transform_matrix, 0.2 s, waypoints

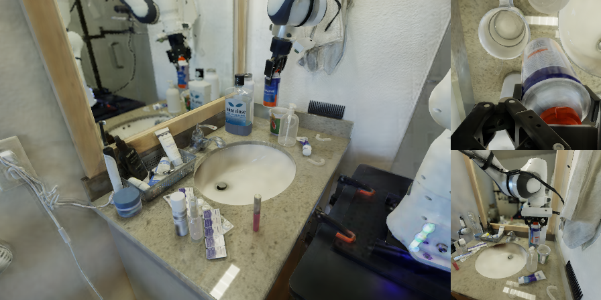R 574 -266 248, 18 0 -98, -8 100 -1, 65. Camera 108 587 489, 55 -66 -50, -77 -64 -1
matrix: -0.980 -0.076 0.184 0.574 -0.077 0.997 0.001 -0.266 -0.183 -0.013 -0.983 0.248; gripper: 0.065

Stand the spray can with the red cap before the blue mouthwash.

matrix: -0.959 -0.230 0.165 0.600 -0.226 0.973 0.041 -0.299 -0.170 0.002 -0.985 0.242; gripper: 0.025
